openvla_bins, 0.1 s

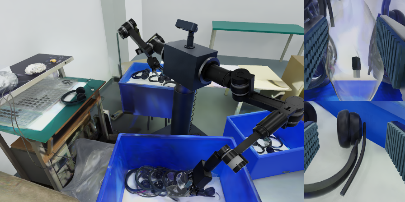R 85 -240 1709, 45 83 -33, -85 30 -43, 53. L 187 473 969, -34 76 55, -7 57 -82, 39. Camera 775, 0 -83 -56

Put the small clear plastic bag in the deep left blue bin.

130 130 128 129 138 133 169 129 131 130 127 128 128 83
